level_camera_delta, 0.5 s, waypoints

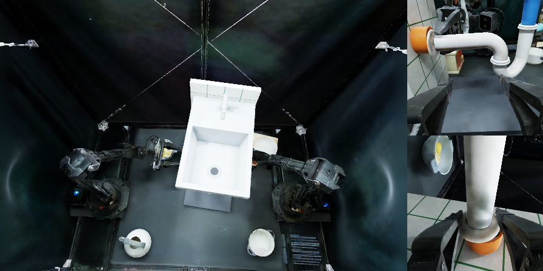R 37 1019 443, -93 25 28, -26 -97 2, 41. L -98 1040 389, 99 0 -12, -12 0 -99, 60. Camera 1236, 2 90 44, 100 -2 0

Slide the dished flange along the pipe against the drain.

R497500496499500500501 L500500500500500500500
